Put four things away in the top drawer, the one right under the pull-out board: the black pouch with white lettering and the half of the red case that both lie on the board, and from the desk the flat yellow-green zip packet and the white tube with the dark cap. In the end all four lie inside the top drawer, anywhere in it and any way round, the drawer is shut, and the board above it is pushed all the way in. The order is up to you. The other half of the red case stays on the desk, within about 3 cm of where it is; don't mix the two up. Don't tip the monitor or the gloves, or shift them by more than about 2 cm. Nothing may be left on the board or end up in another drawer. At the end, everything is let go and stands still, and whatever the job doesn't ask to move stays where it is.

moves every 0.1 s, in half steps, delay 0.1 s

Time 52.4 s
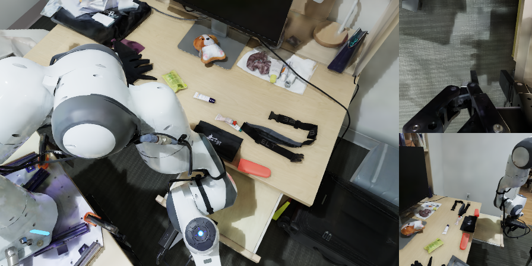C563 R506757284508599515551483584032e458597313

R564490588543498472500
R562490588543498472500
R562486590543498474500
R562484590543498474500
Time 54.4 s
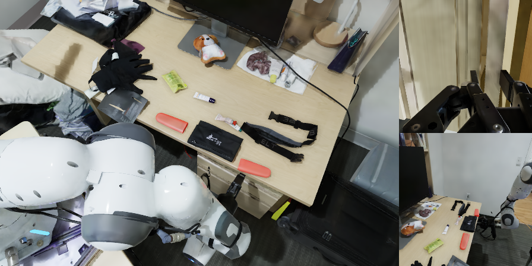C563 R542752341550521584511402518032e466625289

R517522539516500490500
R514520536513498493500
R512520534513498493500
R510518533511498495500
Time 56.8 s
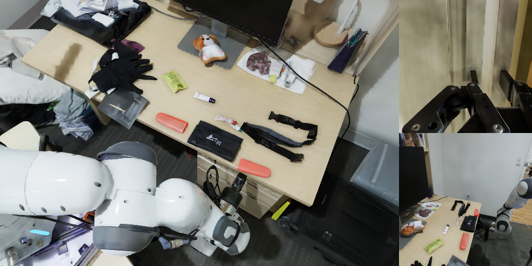C563 R547755348552505586502400505033e464642288

R497502513
R497502513
R497500513
R497500513
R491512504506498499500
R487522497509498496500
R486524495509498496500
R488530493507498496500
R491530490
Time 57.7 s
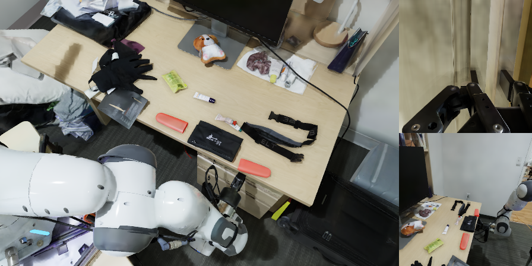C563 R545757349551501586501400501033e463646288

R495522487
R499514488
R500506490
R503502495
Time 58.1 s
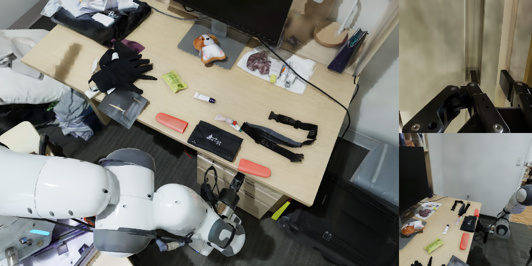C563 R546759349552499586500400500033e462650289

R502500500
hold
R500506500
R503504503e500500516
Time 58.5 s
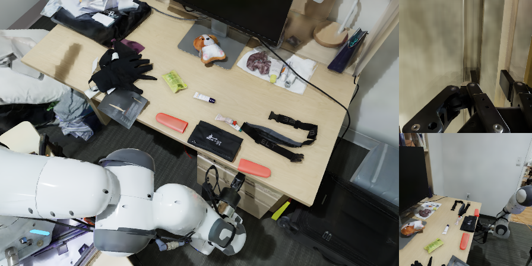C563 R546759350552499586499400499033e462651289

R503504503e501500514
hold
hold
hold
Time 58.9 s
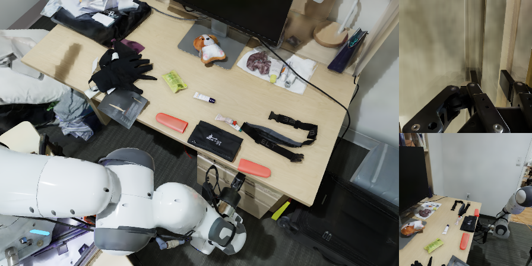C563 R547760350552499586500400499033e461651289

hold
hold
R500500502498498500467
R500500502498498500467
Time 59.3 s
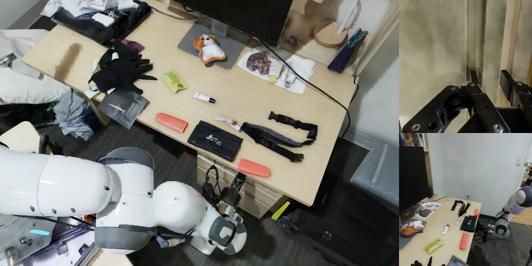C563 R547759350551499586500400499025e461651290

R500498502500500500471
R501506504497500503478
R501506504497500503478
R501506504497500503478
R501506504
R501506504
R501506504
R501506504
R495506495
R491506486
R478504466
R467504448
R453504423
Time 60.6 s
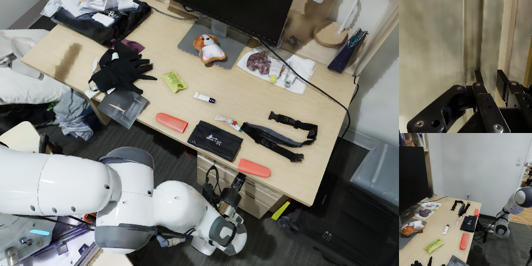C563 R546759349550498586499400499022e462651289

R438504400
R429504381
R423504372
R422504368
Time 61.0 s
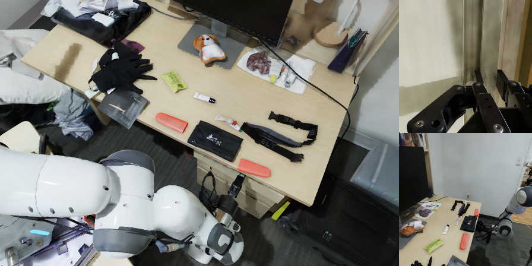C563 R541759341549498587499400498022e462650286

R422504370495504503490
R423504372495504503490
R425504374495504503490
R425504374495504503490
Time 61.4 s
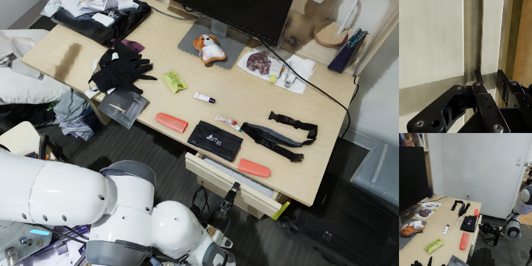C563 R533759327549497587499400497022e462648280

R425504374495506503490
R425504374495506503490
R428504375495506503490
R428504375495506503490
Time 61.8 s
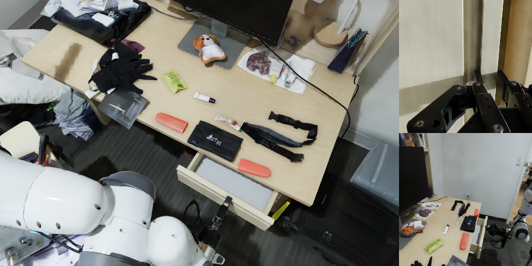C563 R524759313548497588499400497022e461647273

R428502375495506503490
R431502381495506503490
R437502389495508503490
R444502402495508503490
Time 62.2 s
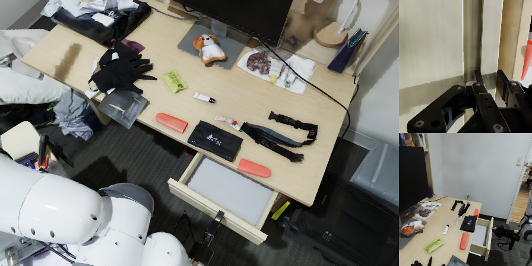C563 R518759302548498588499400498022e459646268

R458502424494508501490
R464502432496506501490e483486446
R467502438496506501490e483486446
R467502438496506501490
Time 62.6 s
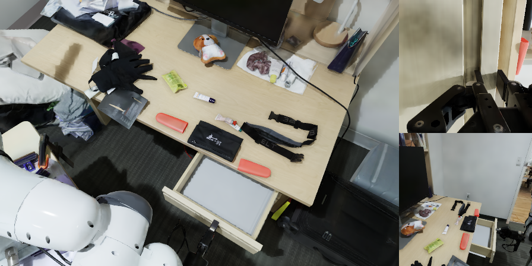C563 R514759296548498588500400498022e458646264

R468502442496506501490
R471502447496506501490
R474502449496506501490
R474502451496506501490
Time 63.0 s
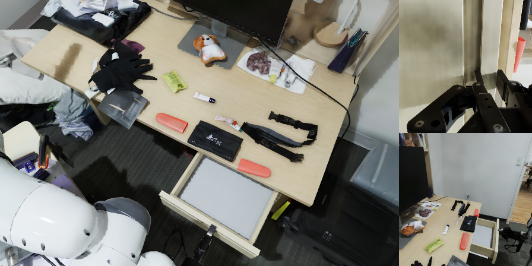C563 R512759293548498588500400498022e457646262

R474502449496506501490
R474502449496506501490e483488455
R474502451496506501490e484488457
R477502454496506501490
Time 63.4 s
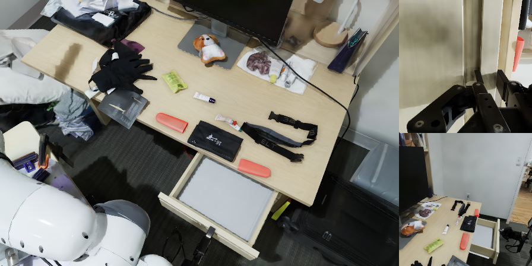C563 R511759291548498588500400498022e457646260

R481502461496506501490
R484502467496506501490
R484502469496506501490
R487502472496506501490
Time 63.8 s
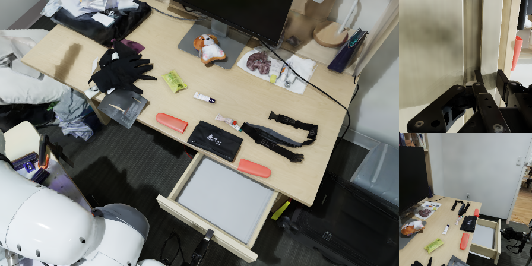C563 R510759289548498587500400498022e456646258

R491502478496506501490
R494502485496506501490
R501502496
R504502501
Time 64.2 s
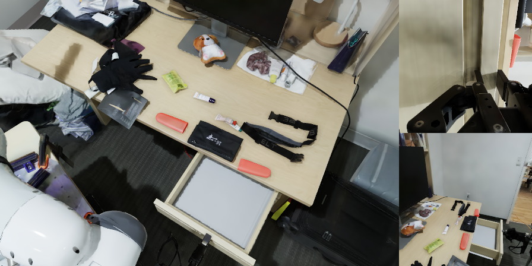C563 R508759286550499587500400499022e454645255

R505502505
R505502505
R505502505
R505502505
